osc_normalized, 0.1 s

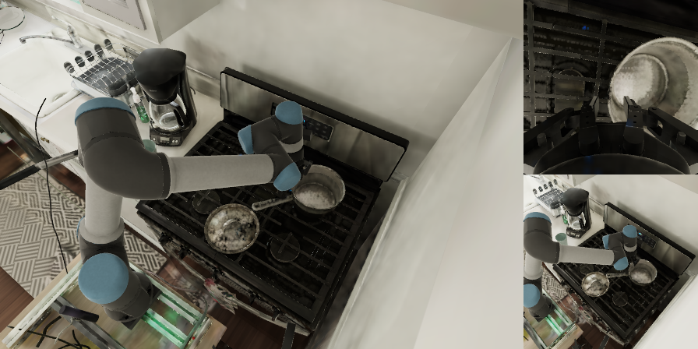R 610 -244 150, 2 -14 -99, 17 -98 14, 38. Camera 16 -482 1036, 49 31 -82, 54 -84 1

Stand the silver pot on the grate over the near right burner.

[0.000, -0.005, -0.034, 0.000, 0.000, 0.000, 0.10]
